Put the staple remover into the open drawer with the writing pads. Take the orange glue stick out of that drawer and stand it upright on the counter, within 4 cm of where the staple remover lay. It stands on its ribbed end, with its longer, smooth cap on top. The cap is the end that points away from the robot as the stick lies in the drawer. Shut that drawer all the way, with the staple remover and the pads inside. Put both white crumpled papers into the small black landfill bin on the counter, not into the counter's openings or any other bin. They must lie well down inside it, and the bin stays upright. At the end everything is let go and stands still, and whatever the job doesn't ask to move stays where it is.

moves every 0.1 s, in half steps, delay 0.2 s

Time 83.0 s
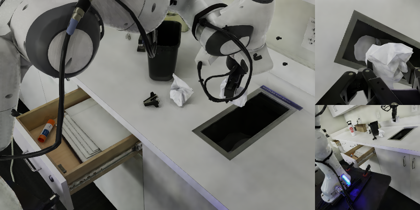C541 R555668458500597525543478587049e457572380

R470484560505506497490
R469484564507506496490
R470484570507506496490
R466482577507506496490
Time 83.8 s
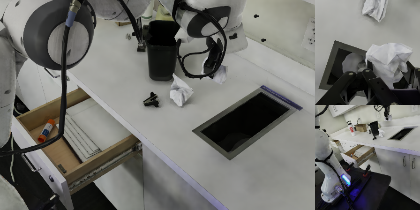C541 R543662477500595531547473584049e453571383

R480496570505506497490
R479500574505506497490
R480502578505506497490
R476500589505506497490
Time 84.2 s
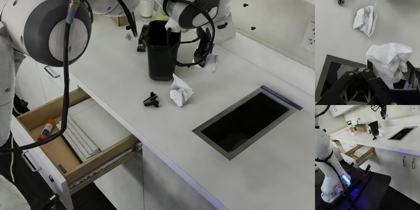C541 R537659487500594533548471583049e451572385

R484502575505504497490
R482502580505504495490
R481504582505504495490
R475504591505506495490
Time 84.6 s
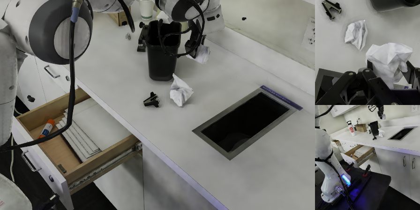C541 R531657497500594535549470582049e450574389

R482506576503504495490
R482506580503504495490
R483506581503504495490
R479506591503506495490
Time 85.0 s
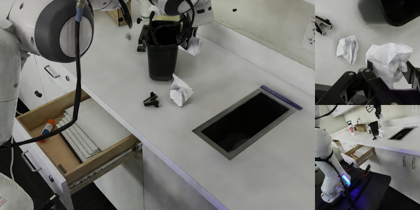C541 R525656508500593537550468580049e449576393

R484508575503504495490
R482510578501504496490
R481510582501504494490
R476508589501504494490
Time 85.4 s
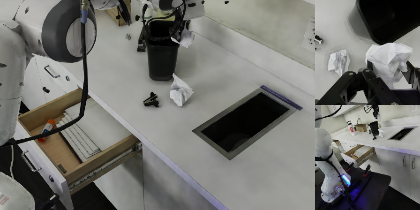C541 R520655519500592540552466579049e449580398

R481510574501504494490
R478512576
R476512579501504496490
R473510584
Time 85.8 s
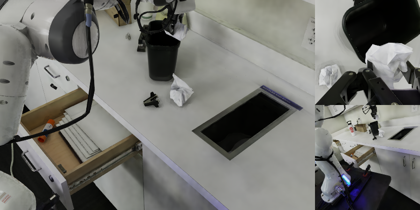C541 R515655530500591542553464577049e449585403

R479510572
R481514565501504496490
R488516558503504495490
R489516552503504495490
